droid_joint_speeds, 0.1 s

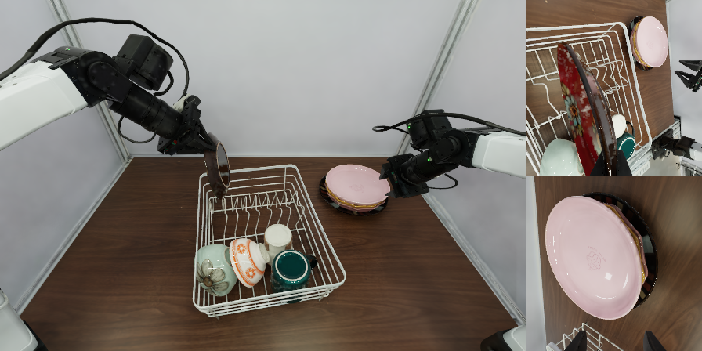R joints 10 90 71 -39 -2 85, 393 -329 154, 51 12 -85, -82 -23 -53, 41. L joints -31 101 112 -63 23 -37, 347 119 304, 28 -63 -72, -13 -77 62, 6. Camera -87 5 582, 77 0 -63, 0 -100 0

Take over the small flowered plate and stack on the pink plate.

[0.01, -0.16, -0.05, 0.03, -0.21, -0.14, 0.54, -0.28, 0.10, 0.14, -0.05, -0.43, 0.43, 1.00]
